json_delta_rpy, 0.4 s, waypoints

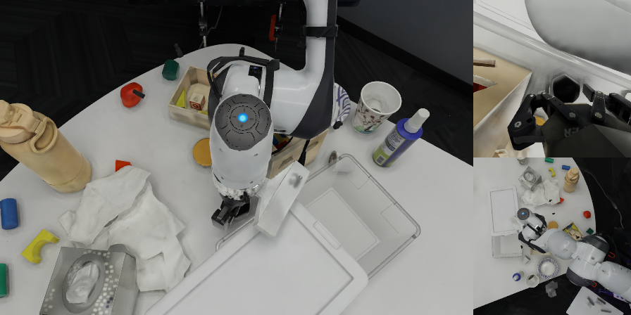R 695 -14 26, -1 -1 -100, 86 -51 0, 76. Camera 919 -13 704, -45 0 -89, -2 100 0

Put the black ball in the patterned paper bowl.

{"arm": {"position": {"x": 0.2, "y": -0.3, "z": -3.7}, "rotation": {"roll": 0.8, "pitch": -0.5, "yaw": -0.9}, "grip": 0.86}}
